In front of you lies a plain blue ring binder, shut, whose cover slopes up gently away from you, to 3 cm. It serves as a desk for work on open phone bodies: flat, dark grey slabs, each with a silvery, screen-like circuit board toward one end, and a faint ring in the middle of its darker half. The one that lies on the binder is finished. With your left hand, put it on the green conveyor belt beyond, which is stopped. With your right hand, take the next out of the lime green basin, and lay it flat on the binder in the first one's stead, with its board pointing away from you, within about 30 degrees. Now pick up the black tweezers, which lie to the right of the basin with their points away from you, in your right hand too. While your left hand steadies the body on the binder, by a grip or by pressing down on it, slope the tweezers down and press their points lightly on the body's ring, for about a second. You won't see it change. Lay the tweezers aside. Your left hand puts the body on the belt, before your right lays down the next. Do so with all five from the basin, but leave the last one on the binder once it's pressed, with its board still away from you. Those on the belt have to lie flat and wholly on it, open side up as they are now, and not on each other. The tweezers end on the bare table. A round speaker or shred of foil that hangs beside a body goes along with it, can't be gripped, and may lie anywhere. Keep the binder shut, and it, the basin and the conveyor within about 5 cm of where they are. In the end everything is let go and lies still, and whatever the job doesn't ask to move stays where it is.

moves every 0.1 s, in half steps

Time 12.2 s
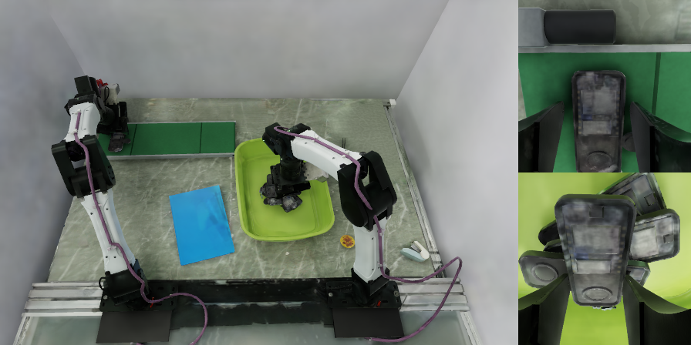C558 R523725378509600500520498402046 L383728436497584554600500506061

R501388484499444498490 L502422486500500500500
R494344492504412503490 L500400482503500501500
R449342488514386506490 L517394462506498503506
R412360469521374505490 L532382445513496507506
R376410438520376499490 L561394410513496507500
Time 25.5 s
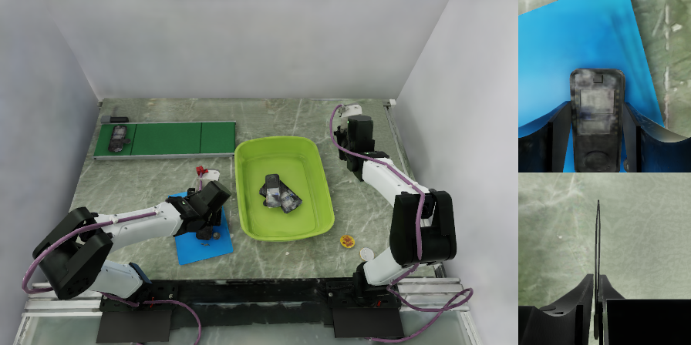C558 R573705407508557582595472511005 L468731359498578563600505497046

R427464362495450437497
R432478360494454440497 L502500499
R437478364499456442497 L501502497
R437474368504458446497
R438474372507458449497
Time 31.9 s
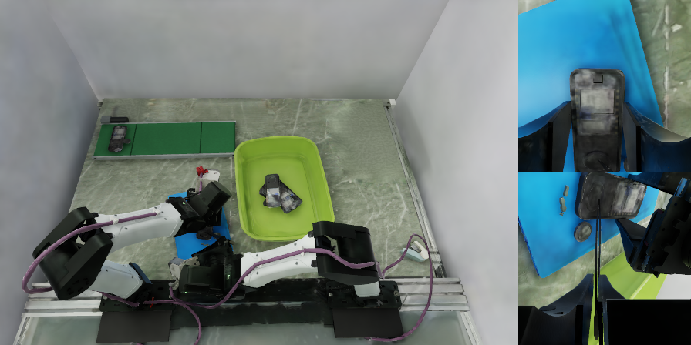C558 R480721334466560572481420557005 L468731359498578563600505497046

R501510497
R500510496
R501510497
R501508497
R501508497
R501508497
R501506497
R518482495499502498497
R534458492501506497496
R571442463503508496496
R609428437503508496496
R639408424504504498496
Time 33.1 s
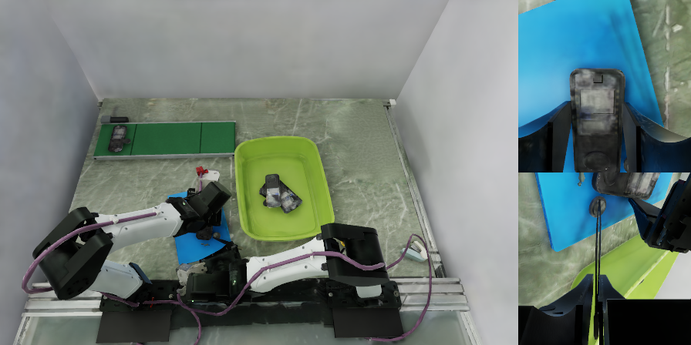C558 R488720327469564571477423559005 L468731359498577563600505497046

R650388434506504503496
R653382477503508510496
R654386515500512513496
R639410565497524524496
R623430594491534534496
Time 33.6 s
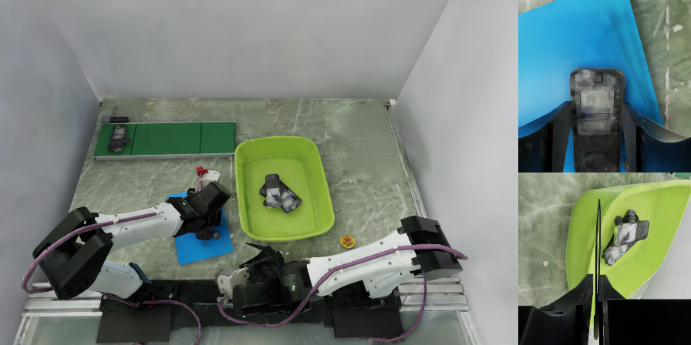C558 R513704323466565567483425564005 L468731359498577563600505497046

R604454628489548544496
R589466643491552548496
R576474648494550550496
R568476649498548553496
R567472652503548555496
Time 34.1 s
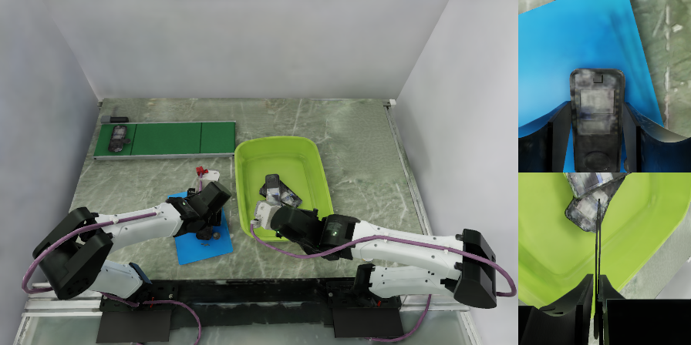C558 R535704351479565573528433569005 L468731359498577563600505497046

R565466656507548557496
R565454660513548561496
R565444665520550564496
R567442666523550562496
R569438669526550563496
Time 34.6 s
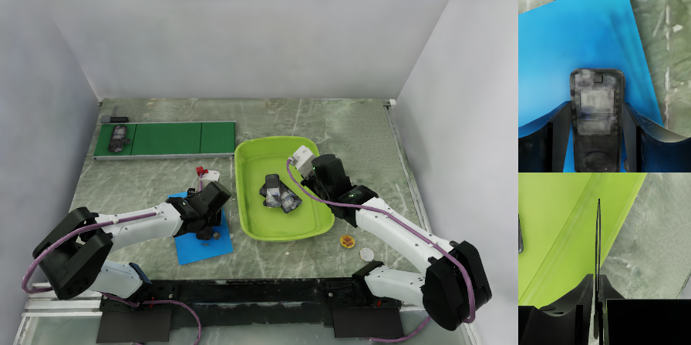C558 R555707379492563577570448550005 L468731359498577563600505497046

R570424675531552565496
R573410685538554566496
R578408687545556565496
R585412686546558564496
R588456662548564563496
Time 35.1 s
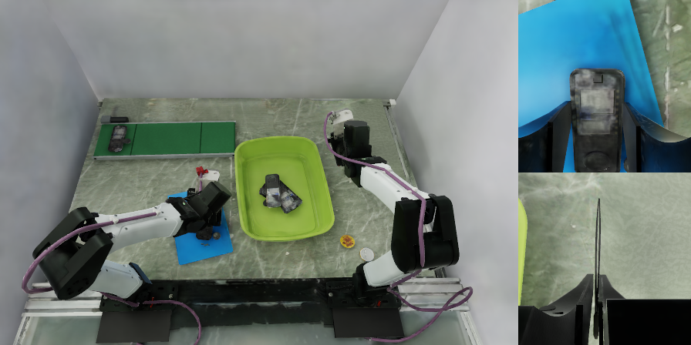C558 R573708409504557582595473515005 L468731359498577563600505497046

R589496643550570562496
R557540590544558551496
R530564550539548541496
R509552522533530526496
R502530521531518516496
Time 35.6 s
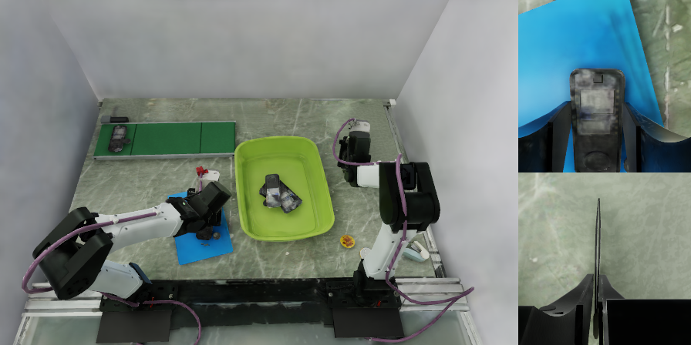C558 R582730417514555583599496486005 L468731359498577563600505497046

R500496536529512508497
R499478541529508503497
R499484530519506502496
R501494520513506500497
R501500511507506501496
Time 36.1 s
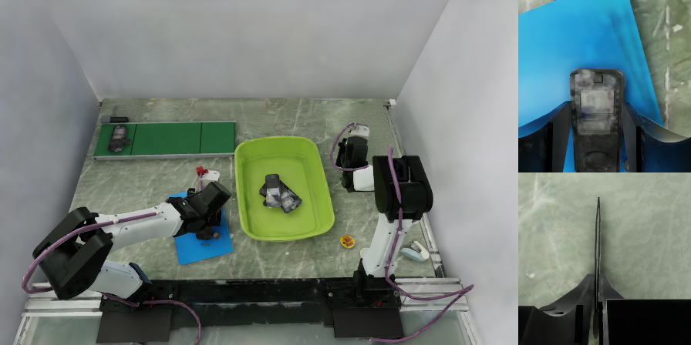C558 R582732421514546587599499484005 L468731359498577563600505497046

R500506504503506501497
R502506499500506500496
R501506497498506501496
R501506497497506499496
R502506495497506499497
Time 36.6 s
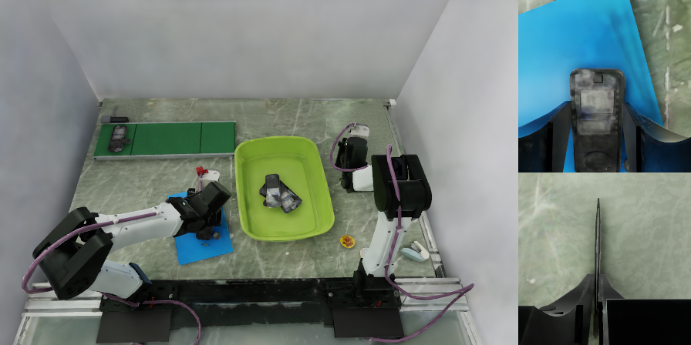C558 R582732422514545588599500484005 L468731359498577563600505497046

R502506495497506499523
R502506495497506499523
R502506495496506500520
R506506495496506500500
R508506494496508500500
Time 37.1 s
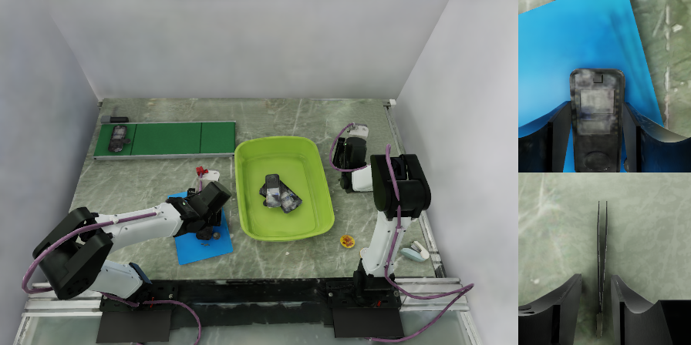C558 R581732422514544589599500485027 L468731359498577563600505497046

R508506494496506500500
R508506494496506500500
R504484491490502498540 L501476497496504500490
R503464487484500499540 L502450495491508500490
R511418483474500498532 L493416517492512497490
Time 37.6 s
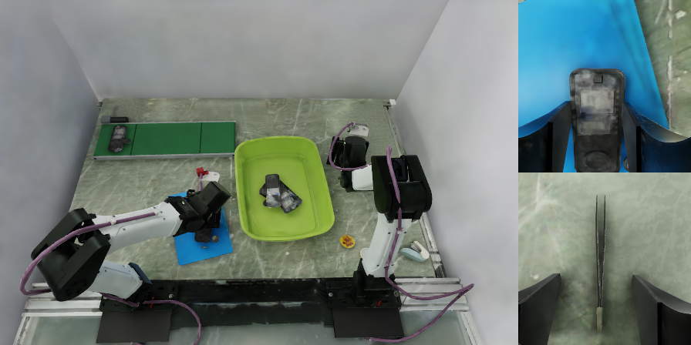C558 R581732420515550586599499483065 L467730356498581558600506494046

R519372485470500498500 L485384550499514494490
R507324483470502498500 L463376611511510487490
R492290480473506496500 L445388646519508485490
R441336452467502497500 L422420662518506491490
R394398422458500497500 L413440667518508495490
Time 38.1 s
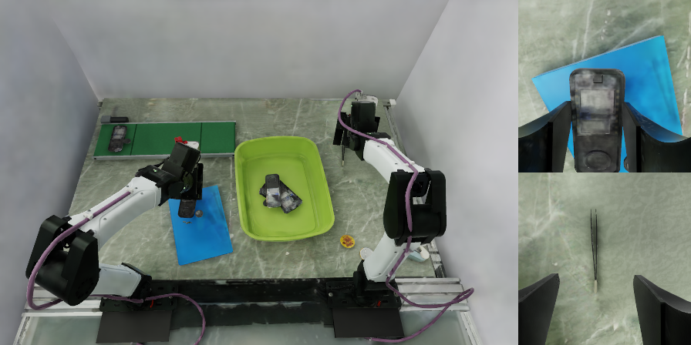C558 R579706417519565573598493480068 L454717372501584554600501497046

R348456398449492502500 L412452669516508496490
R336478391448490504500 L409450673519508497490
R339472401451490510500 L407442678521506498490
R338472408451492514500 L401440679522506500490
R335472407450492517500 L397446675521504501490
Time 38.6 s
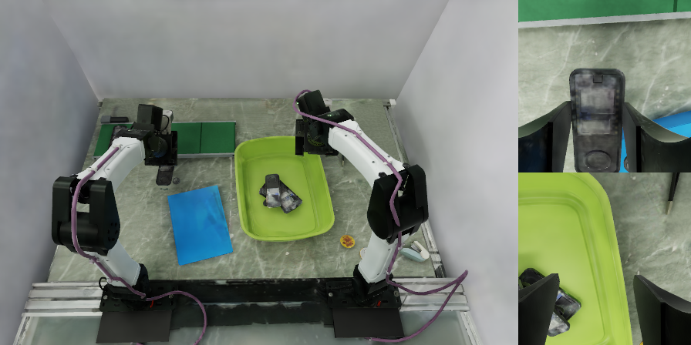C558 R546703399512587549599489494068 L433716398501586552600498501046

R330474401449490519500 L392452666517502502490
R333498404446486521500 L389468661515502503490
R340520407441482521500 L388478654513502504490
R390560440447482519500 L397494636512502505490
R436590468453484518500 L406506618512500505490
